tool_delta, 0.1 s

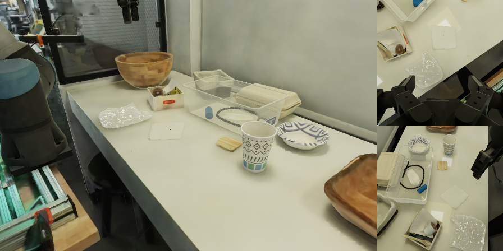R -165 46 765, 2 100 1, -3 1 -100, 85. Camera 406, -1 46 89, 100 2 0

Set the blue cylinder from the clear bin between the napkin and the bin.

R505497504500499497460
